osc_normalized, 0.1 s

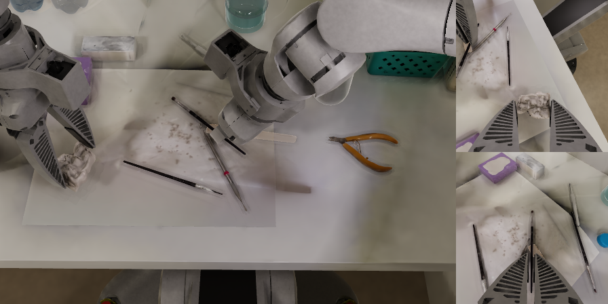R 552 13 18, 29 31 -90, 72 -69 -1, 10. L 471 228 62, -12 -19 -98, -91 41 3, 67. Camera 12 -2 792, 55 1 -84, 1 -100 0

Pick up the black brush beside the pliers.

[0.000, 0.004, 0.000, 0.000, 0.000, 0.000, 1.00, 0.000, 0.000, 0.000, 0.000, 0.000, 0.000, 0.07]
